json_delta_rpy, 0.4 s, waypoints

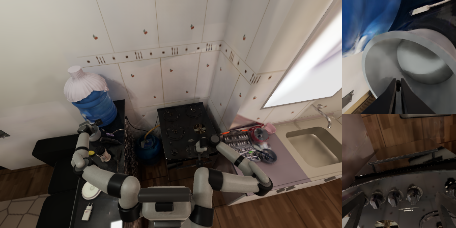R 312 -204 174, 1 -5 -100, 6 100 -5, 89. L 526 599 219, 40 29 -87, -70 -52 -49, 6. Camera -104 -34 1159, 63 1 -77, -2 -100 -3

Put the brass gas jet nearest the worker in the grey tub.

{"right": {"position": {"x": -0.9, "y": 3.2, "z": 0.0}, "rotation": {"roll": 0.1, "pitch": 0.0, "yaw": 0.0}}, "left": {"position": {"x": 4.2, "y": 0.1, "z": -17.1}, "rotation": {"roll": 0.0, "pitch": -0.3, "yaw": -0.8}, "grip": 0.00}}
